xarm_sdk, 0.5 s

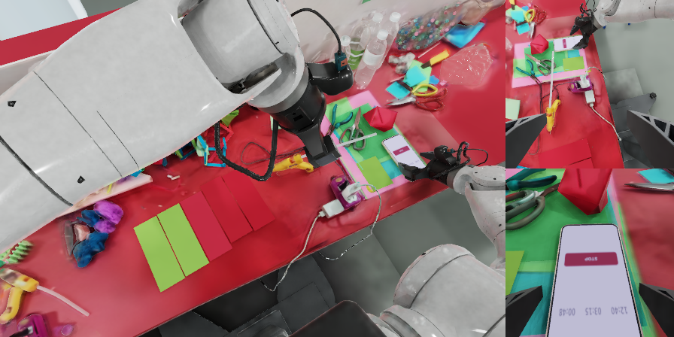R 258 -667 28, 75 -6 -66, -8 -100 -1, 89. L 294 -220 478, -13 -50 -86, -97 25 0, 89. Camera 114 7 892, 39 -21 -90, -48 -88 0
right.set_servo_cartesian([258.5, -666.8, 28.1, -179.4, -48.6, -5.0])
right.set_gripper_position(839)
left.set_servo_cartesian([293.8, -219.8, 477.6, -179.9, -31.1, -104.3])
left.set_gripper_position(840)

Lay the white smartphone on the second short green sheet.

right.set_servo_cartesian([228.9, -666.2, 121.0, -179.8, -48.7, -4.7])
right.set_gripper_position(850)
left.set_servo_cartesian([293.6, -220.0, 477.6, -179.9, -31.1, -104.2])
left.set_gripper_position(850)
